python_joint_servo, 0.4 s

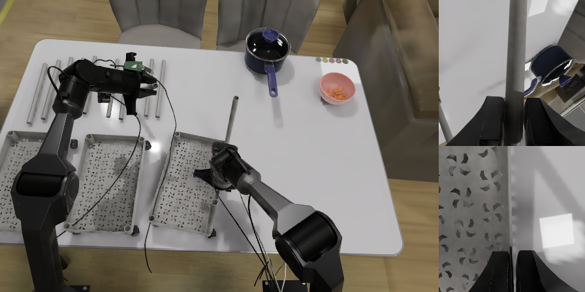R joints 35 115 -85 -7 54 52, 342 -57 58, 12 -1 -99, -14 -99 0, 2. L joints -3 132 -127 -39 64 -79, 552 158 216, 48 -56 -67, 84 6 54, 13. Camera -3 -2 919, 48 -4 -88, 5 -100 8
right.servo_j([0.605, 2.005, -1.485, -0.119, 0.938, 0.910])
right.gripper.move(0.002)
left.servo_j([-0.046, 2.310, -2.218, -0.674, 1.114, -1.381])
left.gripper.move(0.013)

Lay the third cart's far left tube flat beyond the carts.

right.servo_j([0.599, 2.012, -1.485, -0.115, 0.953, 0.901])
right.gripper.move(0.000)
left.servo_j([-0.016, 2.403, -2.288, -0.502, 1.065, -1.089])
left.gripper.move(0.000)
